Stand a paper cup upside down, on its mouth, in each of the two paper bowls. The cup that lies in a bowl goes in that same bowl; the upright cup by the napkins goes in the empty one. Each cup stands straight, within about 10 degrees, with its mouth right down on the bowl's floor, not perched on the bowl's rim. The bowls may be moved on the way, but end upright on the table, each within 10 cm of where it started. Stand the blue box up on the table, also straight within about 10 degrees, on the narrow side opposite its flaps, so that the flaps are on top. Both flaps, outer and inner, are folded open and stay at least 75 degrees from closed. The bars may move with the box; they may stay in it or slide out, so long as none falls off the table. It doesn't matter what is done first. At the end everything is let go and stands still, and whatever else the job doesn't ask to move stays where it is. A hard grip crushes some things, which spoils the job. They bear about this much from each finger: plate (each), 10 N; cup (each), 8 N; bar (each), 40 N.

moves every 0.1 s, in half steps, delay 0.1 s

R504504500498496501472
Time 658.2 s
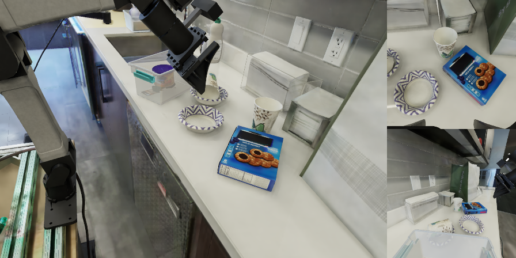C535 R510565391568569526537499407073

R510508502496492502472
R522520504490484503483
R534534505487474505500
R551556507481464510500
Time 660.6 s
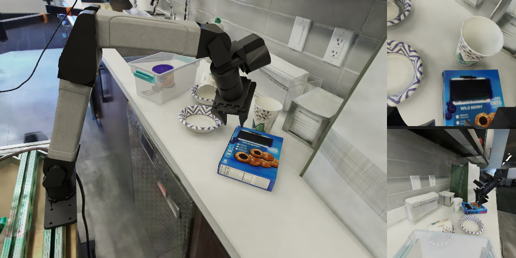C535 R538593392537578550590483459044

R504540500500492509500
R502534499500494509500
R502532499500494509500
R502532499500496509500
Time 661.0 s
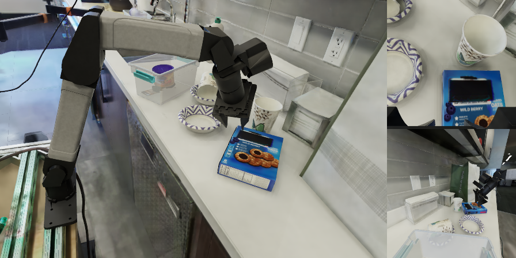C535 R539594392536578550591483461044

R500532500500496509500
R497534499500498509500
R496524500499498507500
R495514498
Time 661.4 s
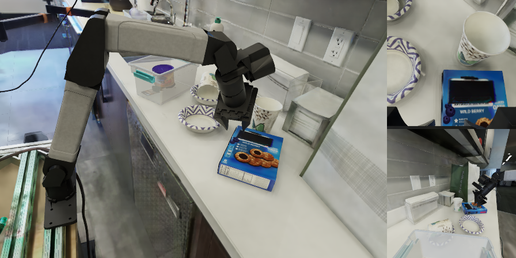C535 R540597392534579551591485462044

R493508499
R493508499
R493508499
R495508498
R495508498
R495508498
R495508498
R495506498
R495506498
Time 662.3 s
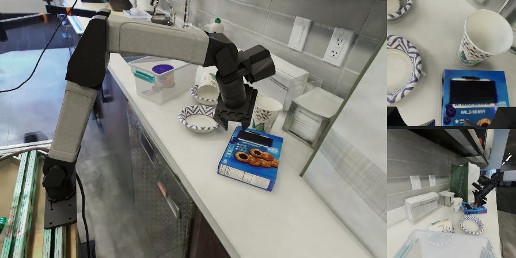C535 R539597392533579551592486463044

hold
hold
hold
hold
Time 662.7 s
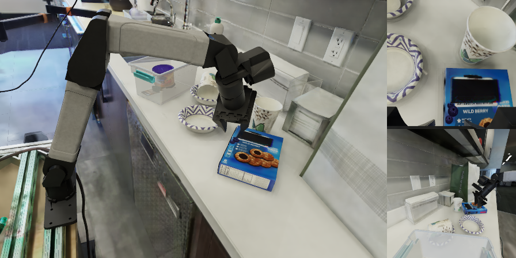C535 R539598392532580551592487463044

hold
R500508500501500502500
R499516498499500503500
R498536496499500507500
R498552496498498510500
R501554497498498510500
R504548498499498507500
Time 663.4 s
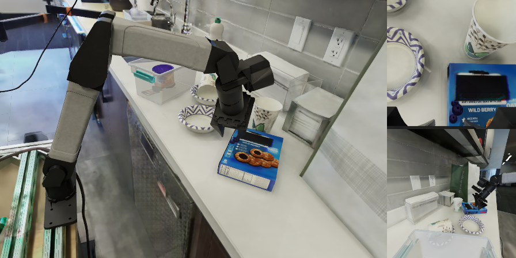C535 R537605391526583550592493463044

R508526502
R508522502
R510522502
R512522501
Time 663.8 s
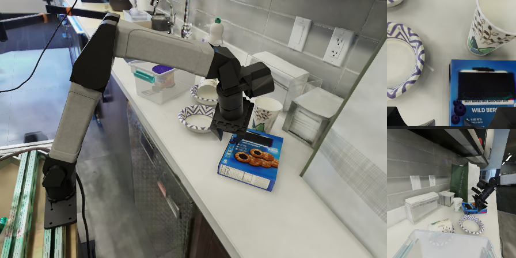C535 R537605390526582551593494463044

R515520499500498500479
R519520497498498501479
R515520499498498501489
R504520503497498506506
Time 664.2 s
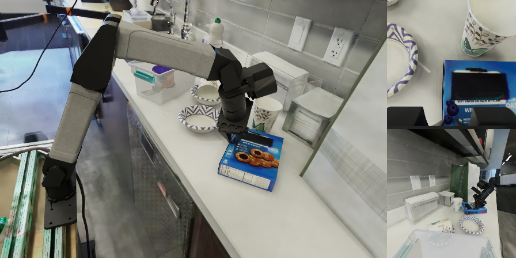C535 R539605390528581551592492463022

R507520501493500495500
R509518500488500486500
R509520500487500480500
R511518499486500478500
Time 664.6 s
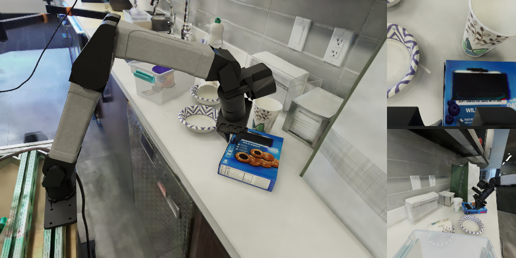C535 R539605390531580552592488463022

R509516500484500483500
R506514499485500490500
R503512501487500493523
R501508502491500496523
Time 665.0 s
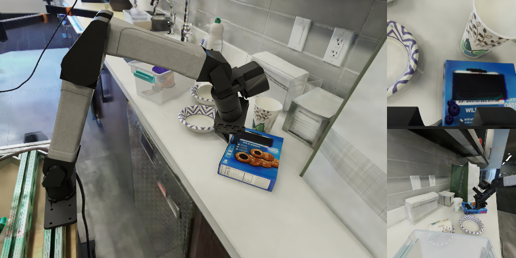C535 R539606390535579550592483464031

R498506501491500496513
R499502498491502496500
R497504499491502496513
R492504502491502496514
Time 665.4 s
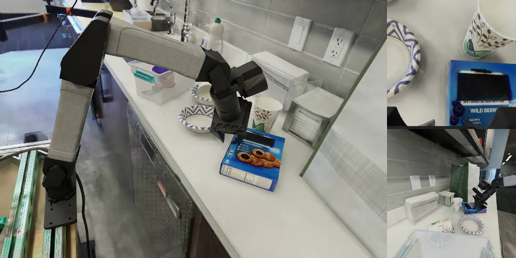C535 R538606391535580550592482464050

R489494501493502495509
R491482500493502495500
R486464503494502492500
R480448504492502489500
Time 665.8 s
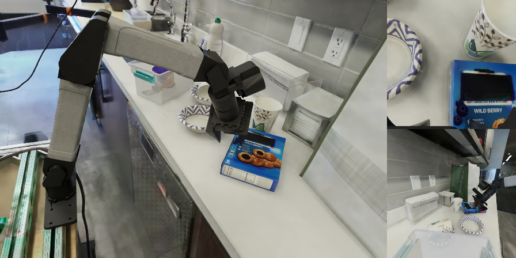C535 R538606391535580548592481465059

R476448506493504479469
R476450506494504467469
R484454508495504460483
R501456511497504456500
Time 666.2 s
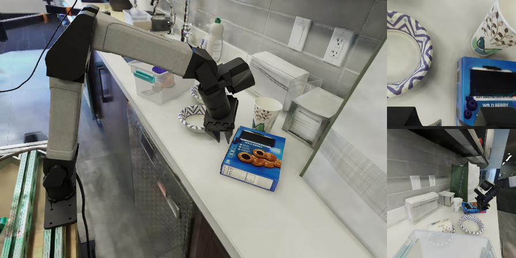C535 R531607391538581545591476467027

R518452513497504452500
R528446510500506457500
R532440508502506465500
R532438508503506471500
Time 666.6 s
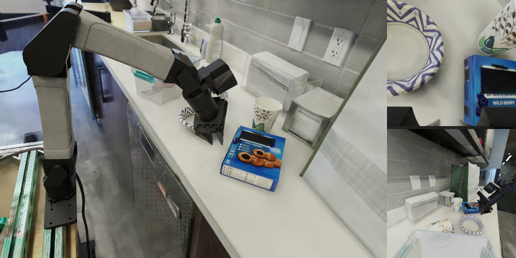C535 R530608391546578543588466467028

R526442507503504476500
R519446506504504478500
R517448507503504480500
R513454507504504482500
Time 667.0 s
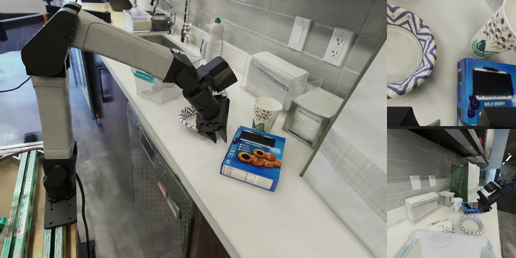C535 R532604391551574543586461466028

R507472505503502489500
R504490503
R500504500
R497508499
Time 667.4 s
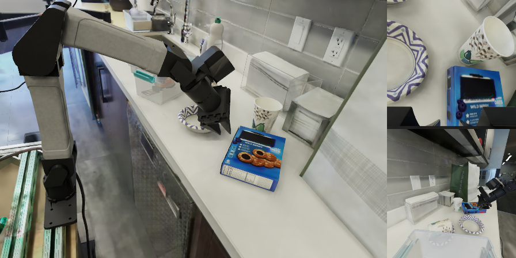C535 R533600393556570544583456465028

R497508499
R497508499
R497508499
R497508499
R497508499
R497508499
R497508499
R497508499
R497498499
R499490498500500504500
R504482498504498512500
R512472498505498518500
R527468499510498524516
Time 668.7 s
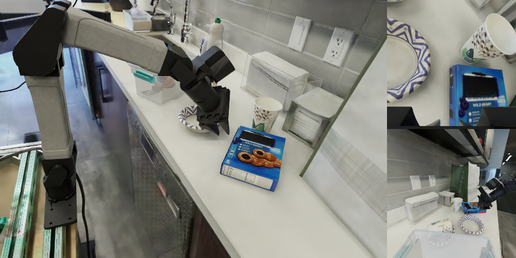C535 R533599393553573544585459465028

R526478498513496529516
R512496496511496530509
R498512496510496531500
R492516502509496529500
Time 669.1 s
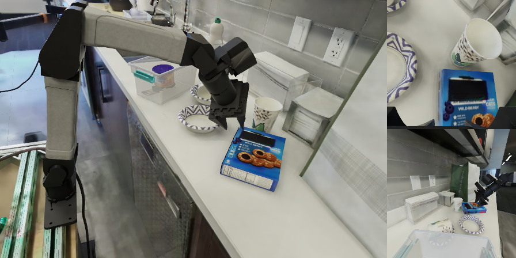C535 R539595391546576546588469463045

R499514503510496527500
R504510500509496522500
R506506499510498519500
R505504497510498519500
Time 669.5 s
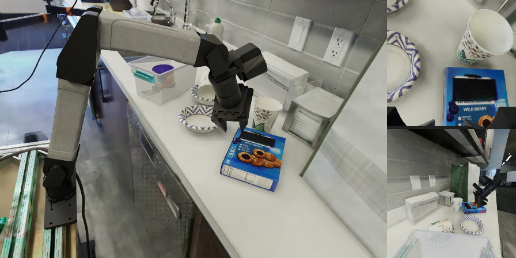C535 R539598391537579548591479463045

R503502501509498513500
R501500502507498510500
R497498504506498506500
R502496504506498503500
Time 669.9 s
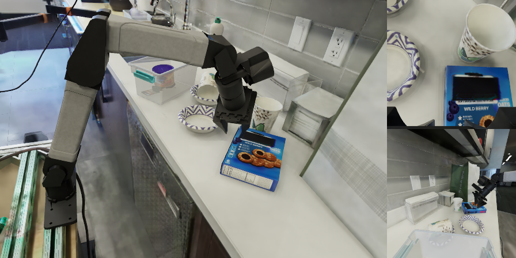C535 R539599391533581549592485463045

R505494504506498503500
R506494503505498502500
R505496502
hold
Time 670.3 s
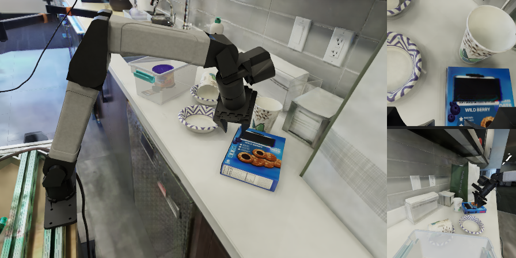C535 R540598391532580551592486463045

hold
hold
hold
hold
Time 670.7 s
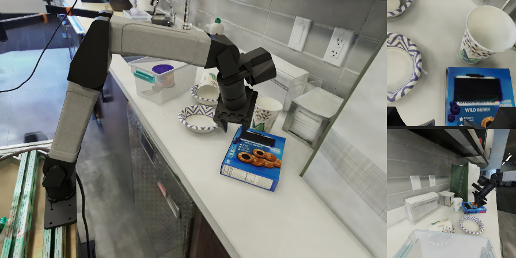C535 R540598391532580551592487463045

hold
R502508499501500502500
R502518499500500504500
R501538497500500509500
R501552497499500512500
R498556496498500513500
R496554497498500513500
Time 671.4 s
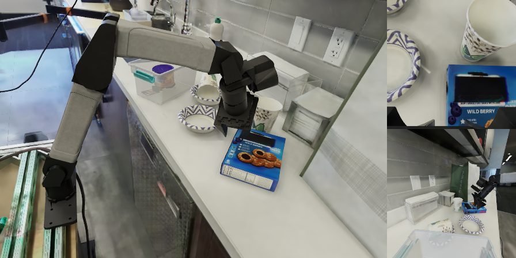C535 R540604391528581551593492463045

R496540497498500510500
R496528497
R496526497
R498526496
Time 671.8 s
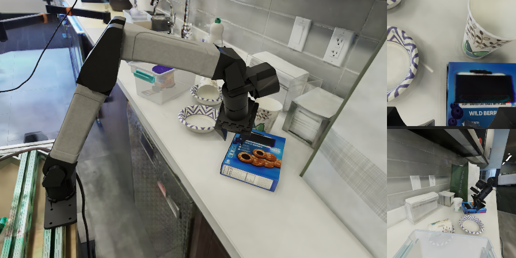C535 R540605391526582551593493463045

R503526496498500505478
R506526494498500505478
R503524494497500504489
R495526496496498505505
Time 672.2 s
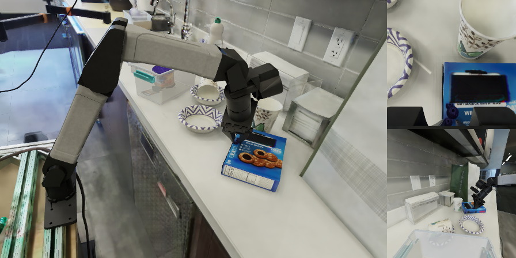C535 R542605390528581552592493462021

R498524496490498494500
R498524496487498484500
R498524496484498479500
R501524493482500478500
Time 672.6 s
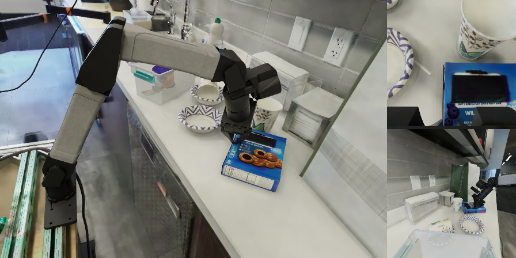C535 R542605390531579552592488463021

R499522494483500484500
R497520495484500491500
R495516496487500493523
R491514496488500495523
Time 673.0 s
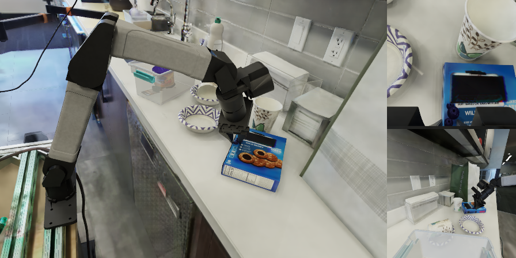C535 R542606390535579550591483463031

R489512497488500495513
R488508495488500495500
R485508497488500495513
R478510498489500497515
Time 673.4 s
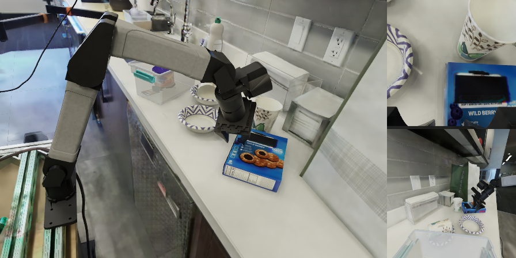C535 R541606391536579550591482463050

R478498498489500497509
R480486497491502496500
R475466500490502494500
R470450500491502491500
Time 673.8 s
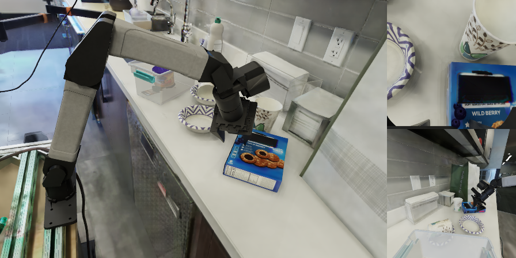C535 R541607391536580548591481464059

R466450500491502480470
R467452502492502468470
R471460504493502461483
R490464507494502458500
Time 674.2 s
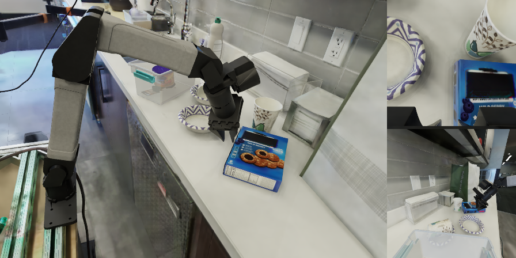C535 R534605391539580546590475465028

R504466507494504455500
R514462504496504462500
R514460501498504470500
R517454502499504473500
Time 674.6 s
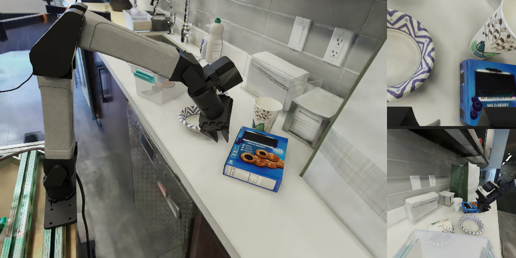C535 R533606392547577544588466466028

R512458501499504478500
R503464501500502482500
R498466501499502485500
R498470501500502487500
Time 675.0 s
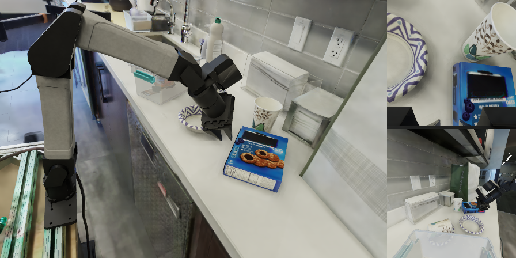C535 R534604392552574543585461465028

R501478502500502491500
R502492499
R499506498
R496510497
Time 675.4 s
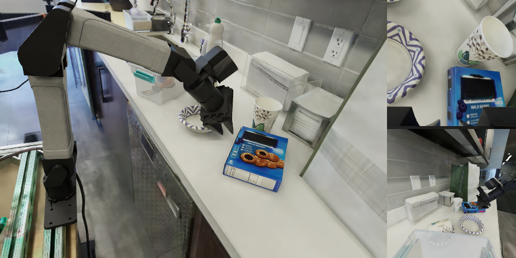C535 R535600393556571543583456465028

R497508499
R497506499
R498506501
R498506501
R498506501
R498506501
R497504499
R504506498502498508516
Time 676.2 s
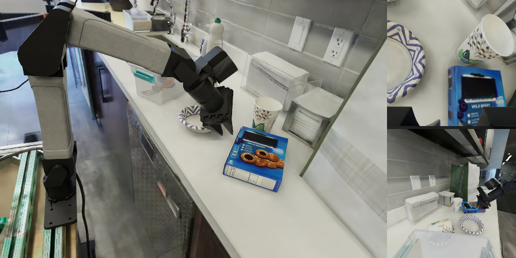C535 R535600393555571543583457465028

R509506495504498516516
R520506491507498530508
R532504492513496541500
R530506489515496546500
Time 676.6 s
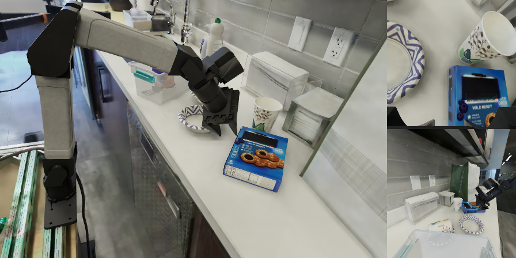C535 R539600392549575544586464464044

R516514487516496552500
R493532495512494548500
R480542501511494542500
R470540502508494532500
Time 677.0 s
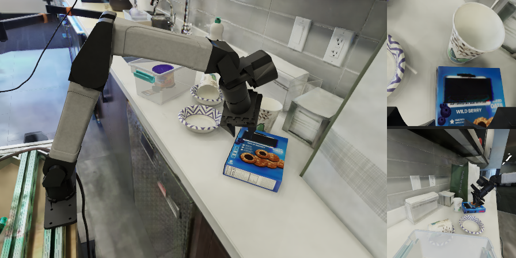C535 R544602390536580548591482462044

R477532503506494524500
R492522502505496513500
R501514502505498509500
R504512500506498506500
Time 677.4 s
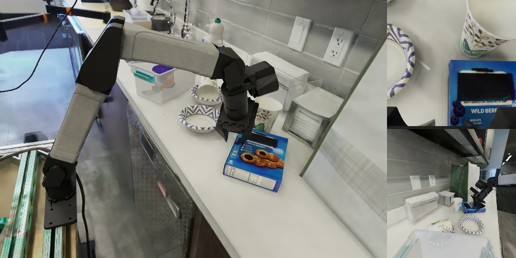C535 R541606390528583548592490463044

R503512501506498506500
R504512500506498506500
R506512499506498506500
R508512498506498506478
R512510498504498507478
R513512495504498507488
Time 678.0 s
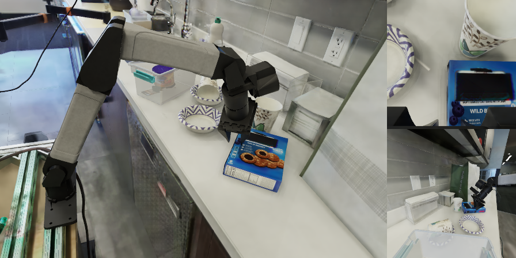C535 R542605390529582549592490462013

R510514497504496507509
R509512495504496507500
R511512494503496505500
R509512495503496505500
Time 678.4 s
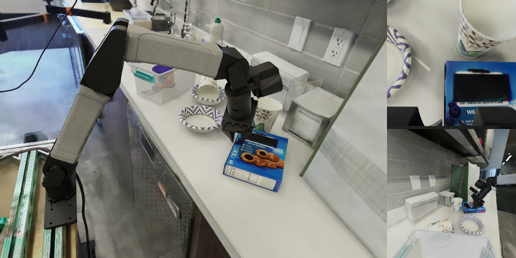C535 R543605390528583549592491462022

R507512496
R506512494
R507512496
R507512496
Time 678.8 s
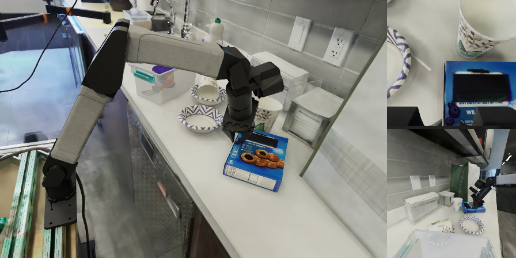C535 R543605390527583549592492462022

R507512496
R506512494
R504512495
R505512497
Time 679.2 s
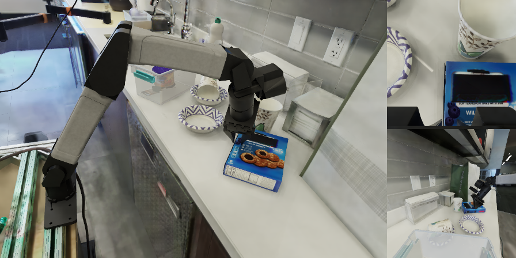C535 R543605390525582551593494464022

R505512497
R505512497
R505512497
R504512495
R505512497
R504512495
R504512495
R505512497
R504512495498502501495
R504512495498502501495
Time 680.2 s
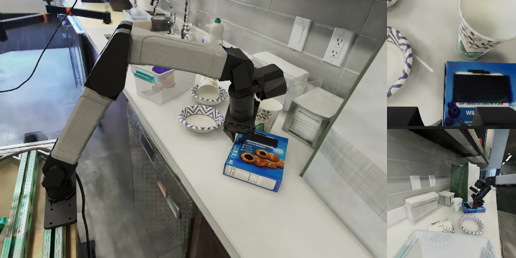C535 R543605390526582552593493464018

R503512496
R503512496
R503512496497502499500
R503512496
R503512496494502494500
R503512496492502489500
R503512496492502484500
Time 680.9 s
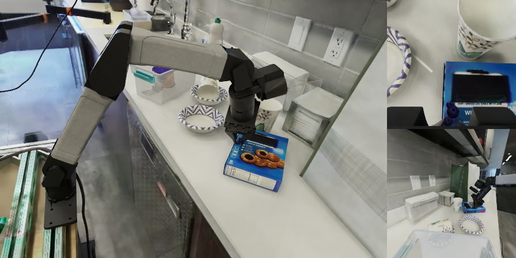C535 R544605390527581552593492464017

R504512498490502481500
R503514494487504480500
R503514494485504481500
R505514493483504482500
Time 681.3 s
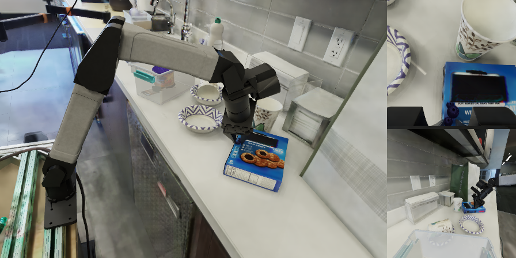C535 R543605390534579551592484464017

R505514493483504482500
R505514493483504482500
R505516493484504483500
R505516493485504490500
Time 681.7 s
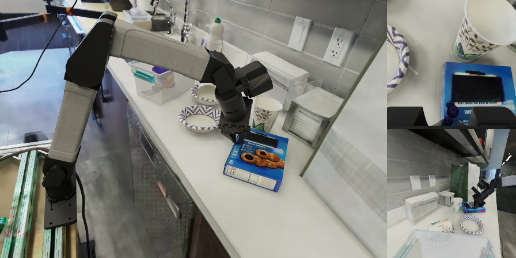C535 R544605390540577549590476464017

R502516492487502493500
R500500500500500500500
R500500500
hold
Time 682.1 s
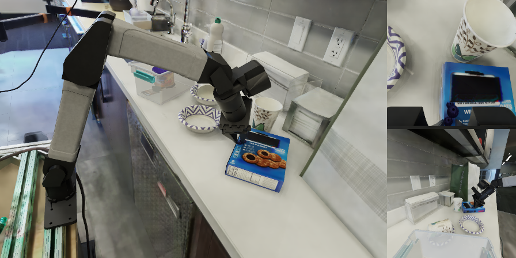C535 R545605390542577549590474465017

hold
R499502498
R497504499
R497508499
R497512499
R497514499
R497514499
R497514499
R496514500
R493514499498500501522
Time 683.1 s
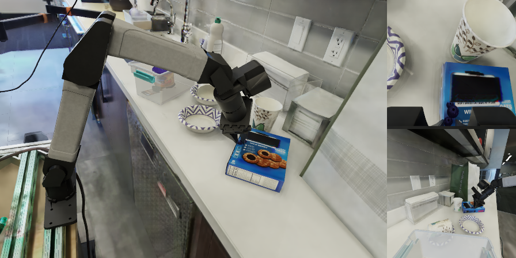C535 R545605390542577549590474465017

R491514500498500501522
R484518504500500504512
R472522506498500510500
R467524506499500512514
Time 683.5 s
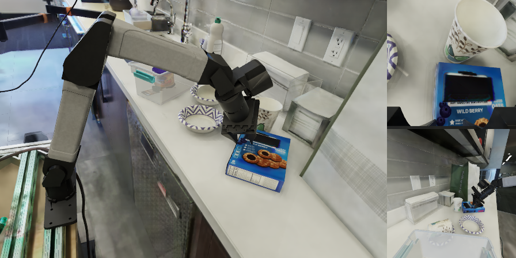C535 R547604389545575549588470464037

R465524507498500510517
R457526509499500512510
R447532515499498516500
R444534514499498519500
